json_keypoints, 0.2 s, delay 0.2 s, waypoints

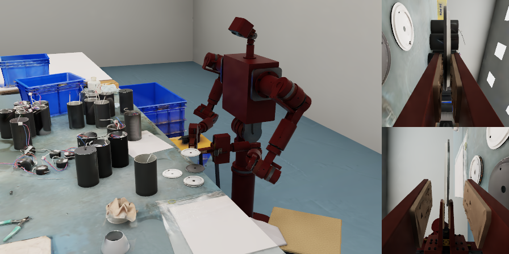R 337 70 93, 41 91 0, 0 0 -100, 25. L 316 143 92, 100 -8 0, 0 1 100, 5. Camera 948 1740 843, -32 -88 -34, -94 34 0
{"right": {"points": [288.3, -39.9, 92.9, 337.1, 69.8, 114.9, 337.1, 69.7, 70.1]}, "left": {"points": [196.4, 152.7, 93.0, 316.1, 143.0, 105.0, 316.0, 142.9, 80.0]}}

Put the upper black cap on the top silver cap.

{"right": {"points": [293.8, -31.3, 90.5, 342.4, 78.4, 110.6, 342.4, 78.4, 70.4]}, "left": {"points": [196.4, 153.6, 93.4, 316.0, 143.5, 102.2, 315.8, 143.3, 82.2]}}
